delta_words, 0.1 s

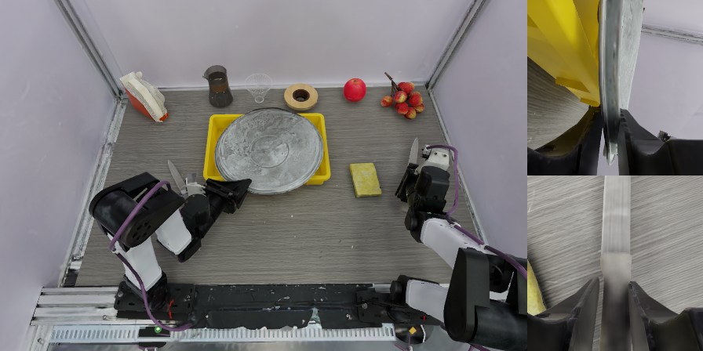R 395 789 421, 30 50 81, 94 -1 -34, 24. L -73 774 421, 45 19 87, 3 -98 20, 9. Camera 853, -2 87 50, 100 3 0

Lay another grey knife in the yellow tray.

R left 29 up 84 away 1 tipaway 1 tipright 1 close 24 L right 0 tipaway 0 close 9
